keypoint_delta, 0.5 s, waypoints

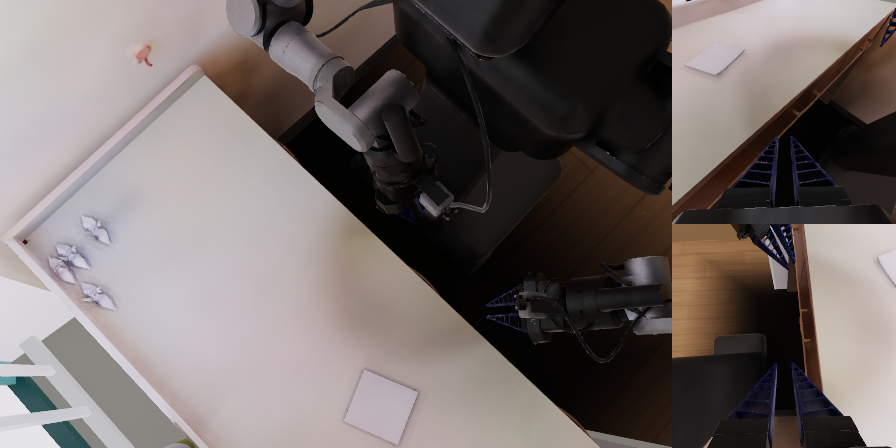R 149 1187 279, 37 85 -38, -72 0 -69, 23. L 289 1239 106, -79 61 -2, -2 0 100, 20. Camera 1250, 0 98 21, 100 0 0

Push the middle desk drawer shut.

done
